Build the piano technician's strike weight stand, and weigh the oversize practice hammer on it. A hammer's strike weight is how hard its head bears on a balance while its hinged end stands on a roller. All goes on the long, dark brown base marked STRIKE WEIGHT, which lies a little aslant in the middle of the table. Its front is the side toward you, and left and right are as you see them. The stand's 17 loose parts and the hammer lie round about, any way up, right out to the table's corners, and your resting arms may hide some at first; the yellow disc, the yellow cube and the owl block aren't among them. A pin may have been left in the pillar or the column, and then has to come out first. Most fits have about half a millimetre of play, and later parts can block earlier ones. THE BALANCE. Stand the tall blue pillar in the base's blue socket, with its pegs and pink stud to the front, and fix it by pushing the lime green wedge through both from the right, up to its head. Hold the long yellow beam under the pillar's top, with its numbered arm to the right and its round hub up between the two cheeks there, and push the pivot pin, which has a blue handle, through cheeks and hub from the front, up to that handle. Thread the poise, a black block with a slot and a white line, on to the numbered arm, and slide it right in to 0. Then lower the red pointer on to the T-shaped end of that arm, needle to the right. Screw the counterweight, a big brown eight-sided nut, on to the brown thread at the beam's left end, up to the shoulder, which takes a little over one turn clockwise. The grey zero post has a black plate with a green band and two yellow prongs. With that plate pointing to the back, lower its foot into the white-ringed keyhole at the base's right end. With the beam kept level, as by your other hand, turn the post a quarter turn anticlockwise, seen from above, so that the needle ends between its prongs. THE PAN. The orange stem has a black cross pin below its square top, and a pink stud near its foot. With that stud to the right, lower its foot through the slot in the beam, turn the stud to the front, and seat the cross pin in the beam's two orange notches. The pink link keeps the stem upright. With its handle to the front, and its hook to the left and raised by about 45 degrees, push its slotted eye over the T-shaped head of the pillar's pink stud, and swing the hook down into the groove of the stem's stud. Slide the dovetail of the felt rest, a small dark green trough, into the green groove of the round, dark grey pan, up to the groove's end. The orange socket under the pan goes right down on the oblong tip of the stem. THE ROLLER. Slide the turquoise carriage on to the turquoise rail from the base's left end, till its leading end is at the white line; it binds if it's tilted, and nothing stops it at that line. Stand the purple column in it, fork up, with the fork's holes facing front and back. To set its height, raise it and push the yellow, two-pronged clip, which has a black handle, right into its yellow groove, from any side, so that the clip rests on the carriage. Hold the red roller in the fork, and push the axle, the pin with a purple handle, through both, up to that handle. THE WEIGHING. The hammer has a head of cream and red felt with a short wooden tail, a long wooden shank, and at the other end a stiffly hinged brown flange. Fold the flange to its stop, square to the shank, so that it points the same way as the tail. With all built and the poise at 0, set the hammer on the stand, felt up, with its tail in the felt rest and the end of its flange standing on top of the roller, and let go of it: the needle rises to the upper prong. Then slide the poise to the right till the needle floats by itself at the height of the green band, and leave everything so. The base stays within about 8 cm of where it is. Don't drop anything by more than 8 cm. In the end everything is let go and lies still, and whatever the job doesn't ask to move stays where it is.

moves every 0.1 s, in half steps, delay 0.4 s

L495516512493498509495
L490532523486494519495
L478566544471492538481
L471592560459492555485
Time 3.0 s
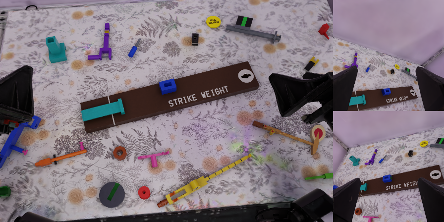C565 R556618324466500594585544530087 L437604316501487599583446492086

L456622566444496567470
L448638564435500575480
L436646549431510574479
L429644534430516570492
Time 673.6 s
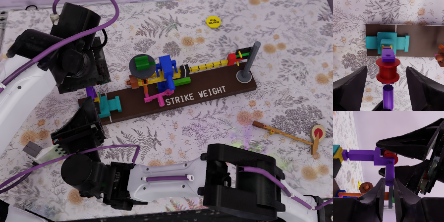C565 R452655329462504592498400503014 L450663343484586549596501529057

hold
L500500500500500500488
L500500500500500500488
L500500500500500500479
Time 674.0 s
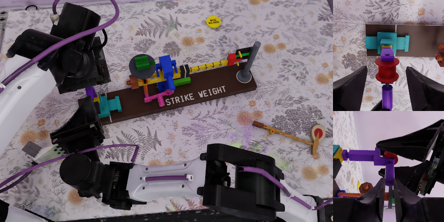C565 R452655329462504593498400503014 L450663343484586549596501529057

L500500500500500500487
L500500500500500500491
hold
hold
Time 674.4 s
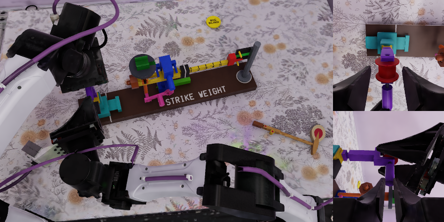C565 R452655329463504593498400503014 L450663343484586549596501529044

hold
L500500500500500500488
L500500500500500500488
L500500500500500500491
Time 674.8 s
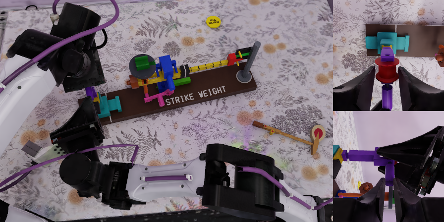C565 R452655329463504593498400503014 L450663343484586549596501529034

L498500500500500500493
L498500500500500500493
L498500500500500500493
hold
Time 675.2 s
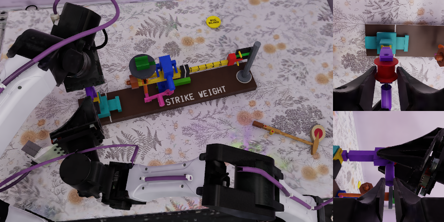C565 R452655329463504593498400503014 L451663343485586549596501529029

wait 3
R500502502497500508490 L500500498
R500502504494500518490 L500500496
R500500504492500525490 L502500496
R499500506491500529490 L500500496
R499502508495500512490 L501502494
R499504508501500492490 L501502494
R499506510506502474490 L501502492
R499506510509502461490 L501502492
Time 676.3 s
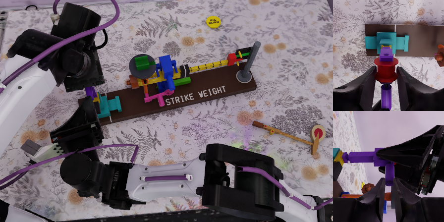C565 R452654330462503593505400505014 L451663343485586549596501529029

R499506512510502455490 L501502492
R501508512510502455490 L501502492
R501506512504502472490 L501502490
R501504514501500492490 L501502490
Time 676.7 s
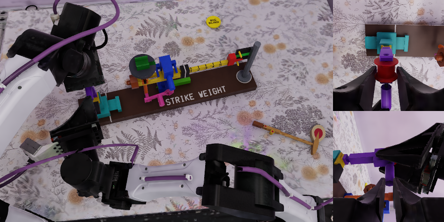C565 R452654330463502593506400505014 L451663343485586549596501529029

R499502514498500504490 L501502492
R499502514495500512490 L501502492
R499502514495500512490 L501502492
R501502510497500508490 L501502492
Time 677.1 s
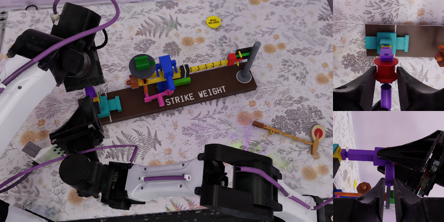C565 R452655330463504593494400501014 L451663343484585549596501529029

L499502492
L499502492
L499502492
L499502492
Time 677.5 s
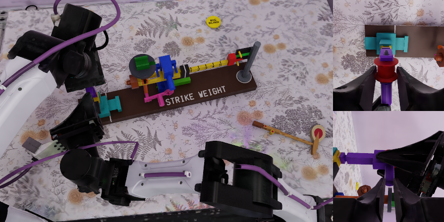C565 R452655332462503593497400502014 L451663343484585550596501529029

L499502492
L499502492
L499502492
L499502492
L499500494
L498500496
L498500496
L498500496
L498500496
L498500496
L498500496
L498500496
L498500496
L498500496
hold
R500504500498500500514
hold
R500504500498502500516 L500500496500500502514
R497498490500500500505 L503502508502500500505
R492490475 L505500512
R492488475 L508496527510500497495
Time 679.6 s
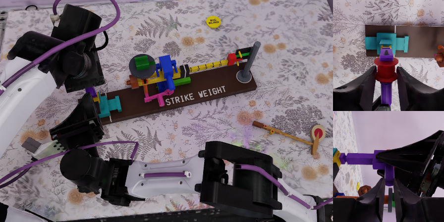C565 R452655332463503593498400503020 L450663342484585550596501529029

R496488482 L503496530512498499500
R497488486 L503496530512498499500
R497488488 L504496528510498499500
R501488494500500502510 L502496524508498499511
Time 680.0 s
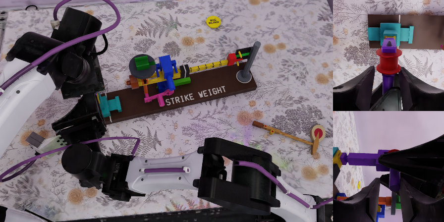C565 R453657335464505593497400504030 L450664338484588545596503528035

R502488500500502502510 L502500518506498501511
R502488504500502502507 L501500512504500500509
R502488504 L501502508
R502490502 L500504504
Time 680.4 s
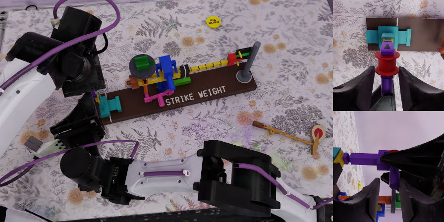C565 R452657332463505593497400504031 L451663340485587548596502528036

R502494502 L500506500
R502494500 L500506498498500502508
R502494500 L500504498498500502508
R500494500 L498502498498500500506
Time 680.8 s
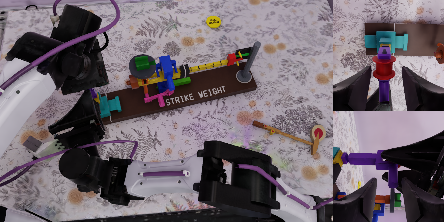C565 R452656332464504593497400504039 L451662342485585550596500529045

R500494500
R502494500
R500492500 L502500496
R500494500 L502500496
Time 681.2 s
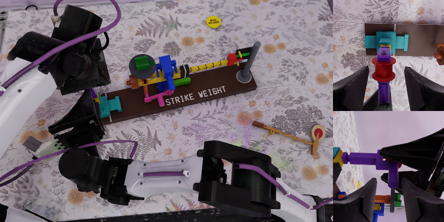C565 R452656332464505593497400504039 L451663342484585550596501529053

R500494500
R500494500
R500494500
R500494500
R500494500
R500494500
R500494500
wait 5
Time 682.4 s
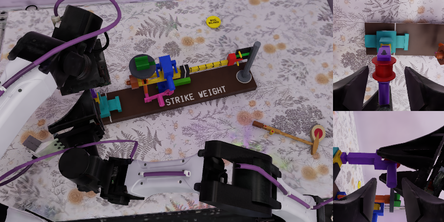C565 R452656332464504593498400504039 L451663342484586549596501529053

L503482490
L504464480
R506502476 L505442468
R514502455 L507420462506500499500
R524496430498496500500 L492422457513506493500
R534494407498490500500 L470432451517510489500
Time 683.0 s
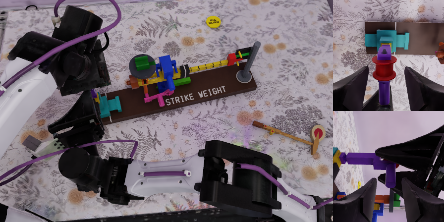C565 R452655332464504593498400504039 L451663341484586548596502529053

R537484399494482501500 L456444452523516488500
R539476403492476501500 L452462454523520488500
R551472396486468501500 L463480465525526492500
R560476387482460498500 L474488478529528494500
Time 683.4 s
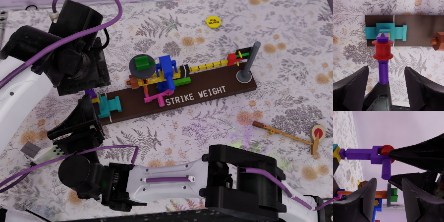C565 R453653326462504592499400504039 L452656337487586550596500527053

R583500375475446490500 L479490486533530495500
R600524368469436483500 L481488488537532495500
R619578426461440461500 L481486492540532497500
R624618483457448444500 L484486495544532502500
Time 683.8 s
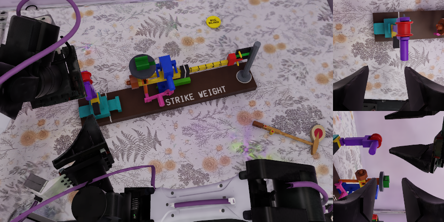C565 R460644310450505587503400508039 L444650329494581558597492521053

R610654554452468426500 L486488497546532506500
R600678595451482413500 L488490499547532508500
R587678604445490413495 L488490501549532510500
R584666594441492417495 L488492503551532514500
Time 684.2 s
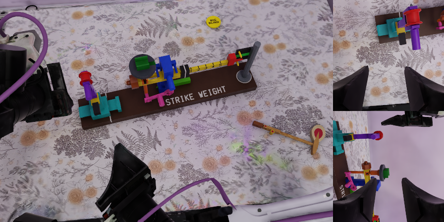C565 R477637293427516567499402522039 L439650324503573568599488509053

R576626575435494434495 L493490507549528516500
R567594564434496448500 L497488510545526516500
R560582553433494458500 L503484516533520511500
R560578543433494462500 L502482518523514508500
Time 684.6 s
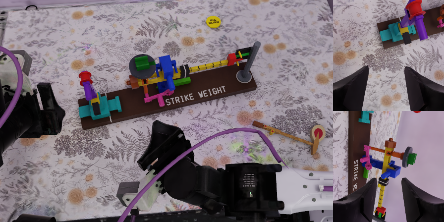C565 R494651311436550558471414542037 L435652320509560579599490496053

R555568533434494470500 L506482521518510506500
R550558526436494478500 L506488519512508503500
R544550522437494487500 L505492516510506503500
R540546520439494491500 L505494514510506501500
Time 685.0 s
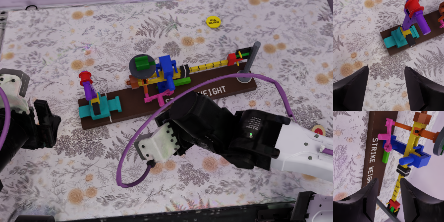C565 R505658328450574545462435565034 L433652319513548587599497486053

R535542517440494497500 L505494512508504501500
R529538513442494501500 L503494508506502501500
R525534510443494505500 L500494504
R523532510445494509500
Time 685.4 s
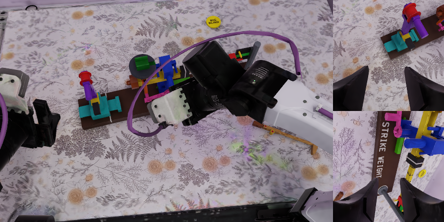C565 R514659338456585529464454581034 L433650320515545588599499484053

R519530512447496513500
R517530514446496517500
R515528515448496520500
R511528517450496524500
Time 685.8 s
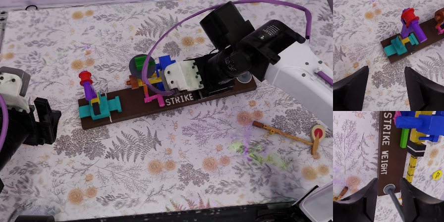C565 R519659346454588514469469590034 L434650322516542589598500482053

R507530517451496528500
R502532518453496532500
R492540525457494534500
R481548531461492535500
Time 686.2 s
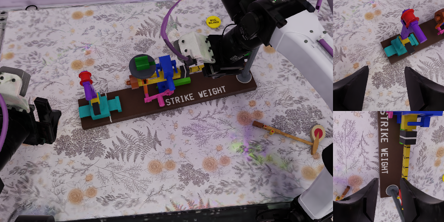C565 R524657354447585503475482595034 L434650322516542589598500482053

R464560519467490529500
R453568506474488524500
R449564490480488518500
R449560486485490515500
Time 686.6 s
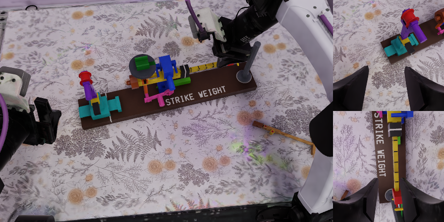C565 R527658361437578494480491598034 L434650322516542589598500482053

R459560482483492511500
R469552483483494509500
R479540486483496509500
R485540485481496508500
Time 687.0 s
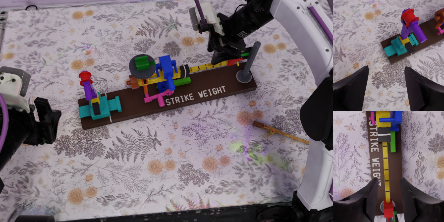C565 R524662365432572490479494598034 L434650322516542589598500482053

R488540481479496506500
R488540481479496506500
R489540483482496504500
R493532487484498503500
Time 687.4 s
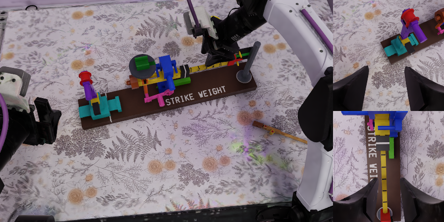C565 R521664366431571489477492597034 L434650322516542589598500482053

R497518492490498501500
R499502494
R500492498
R500492498
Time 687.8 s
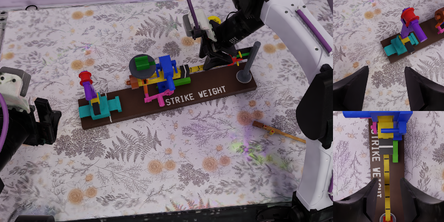C565 R519668364429569484477498597034 L434650321516542589598500482053

R502494498
R502492500
R502494502
R500494502
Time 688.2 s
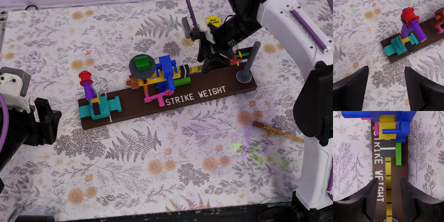C565 R519670364429568482476501597034 L434650321516542589598500482053

R500494504
R500492504
R500494504
R500494504
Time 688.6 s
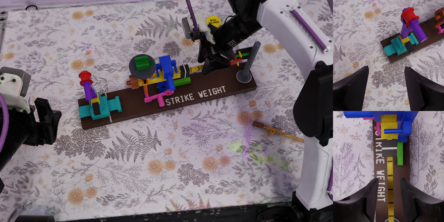C565 R519670363429568481476502597034 L434650321516542589598500482053

R502496502
hold
hold
hold
R494504499
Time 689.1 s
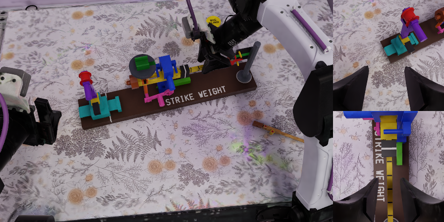C565 R519670363429568482476501597034 L434650321516542589598500482053

R488512497502500502500
R488512497
R486516495
R485514493
R485514493
R487512493
R487510493
R488508495500502502500
R489512493
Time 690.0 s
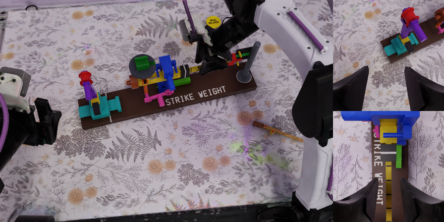C565 R517671363429568481474500597034 L434650321516542589598500482053

R491508493
R493506493
R497504494
R497502494
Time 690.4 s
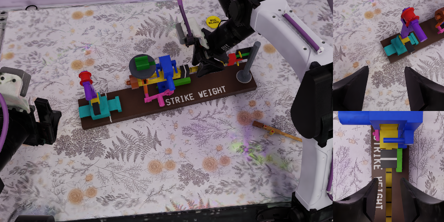C565 R515673363429568481474500596034 L434650321516542589598500482053

R499502492
R499502492
R499500494498504502480
R496496498500502502480
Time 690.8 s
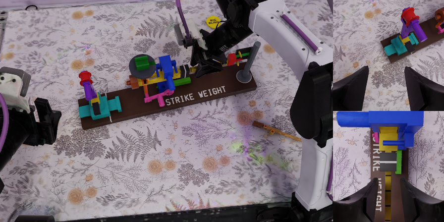C565 R514674363429568481473499596034 L434650321516542589598500482053

R498494500502502502486
R498496500
hold
hold
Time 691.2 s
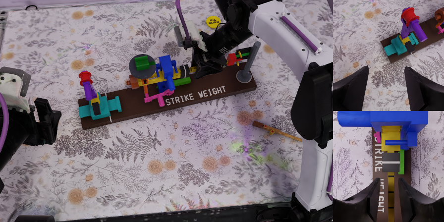C565 R514675362429568481475501597022 L434650321516542589598500482053

hold
hold
hold
hold
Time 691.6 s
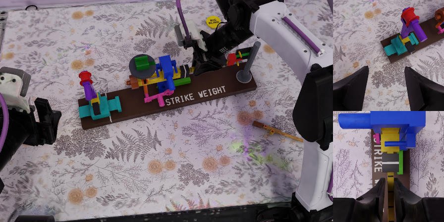C565 R514674362428567482476499597015 L434650321516542589598500482053

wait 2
R494500499
R488500497
R486500497
R484500499
R486500499
R486500501
R486500501
R488500501
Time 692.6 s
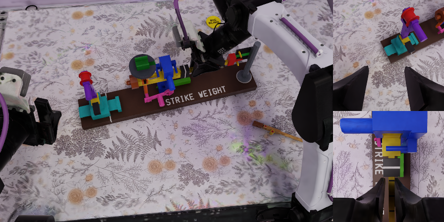C565 R513674361428567482475499597015 L434650321516542589598500482053

R490500501
R492502501
R498502504
R505502506
